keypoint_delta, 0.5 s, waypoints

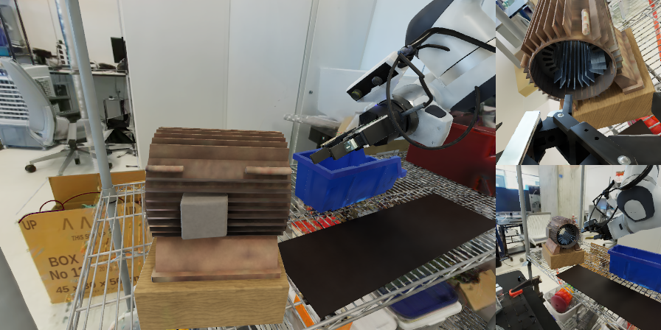R 146 160 405, -85 41 -33, -9 50 86, 80. Camera 365, 3 42 91, 100 -7 0

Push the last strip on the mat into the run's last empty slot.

R501497496504503498503504498
